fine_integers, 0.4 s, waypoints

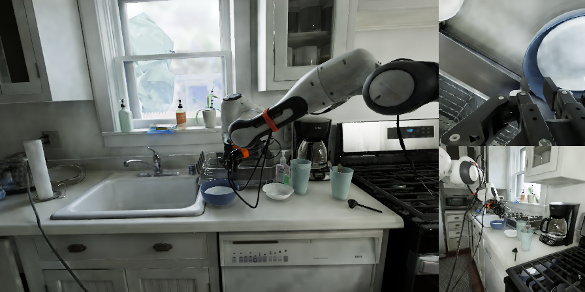R 820 170 133, 35 -20 -92, 0 98 -22, 22. Camera 45 663 452, 85 -47 -22, -49 -87 -4
81989,16998,13257,-609,27703,-3007,2242

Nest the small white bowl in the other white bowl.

83495,18087,10386,-2486,27886,-3290,2210
